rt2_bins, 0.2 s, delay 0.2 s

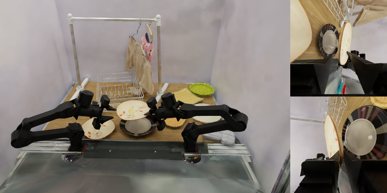R 129 -67 126, 43 80 -42, -20 -37 -91, 6. L 107 114 150, 45 -79 -42, 20 -37 91, 45. Camera -813 -78 822, 85 2 -52, 2 -100 0

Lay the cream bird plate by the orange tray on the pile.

0 127 129 128 128 128 127 255 133 119 123 128 128 126 119
